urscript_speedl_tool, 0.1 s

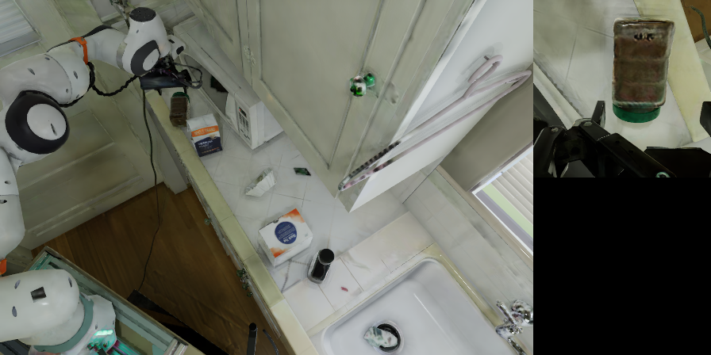R -340 964 829, -1 100 6, -100 0 -8, 83. Camera 1084, 0 89 45, 100 0 0

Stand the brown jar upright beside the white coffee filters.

speedl(in_tool([-0.014, -0.016, 0.122, -0.01, -0.08, 0.01]), a=5)
rq_move(5)
